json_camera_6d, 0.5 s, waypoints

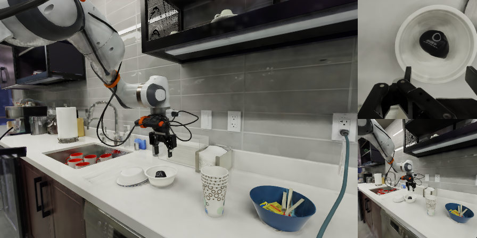R -70 163 790, 6 99 14, -81 -4 59, 76. Camera 372, -1 -99 -10
{"arm": {"position": [-0.070, 0.163, 0.790], "rotation": [-0.589, 0.148, -0.794, -0.806, -0.036, 0.591], "gripper": 0.076}}

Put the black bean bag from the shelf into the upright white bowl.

{"arm": {"position": [-0.076, 0.159, 0.787], "rotation": [-0.580, 0.128, -0.805, -0.814, -0.052, 0.578], "gripper": 0.076}}
